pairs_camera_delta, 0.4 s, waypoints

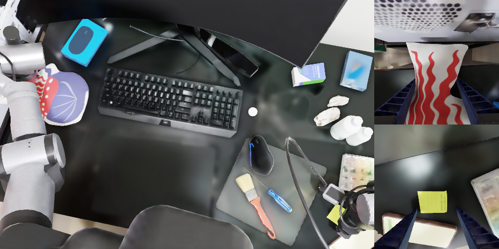R 459 266 1076, -1 27 96, 62 -75 22, 77. L -499 -115 1147, -37 14 92, 24 -94 24, 80. Camera 1121, 0 -25 -97

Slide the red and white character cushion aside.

R: position x=+2 y=-3 z=-1 rotation rx=+0.6 ry=+0.2 rz=-0.2 grip=+1 | L: rotation rx=+0.1 ry=-0.1 rz=+0.1 grip=-30
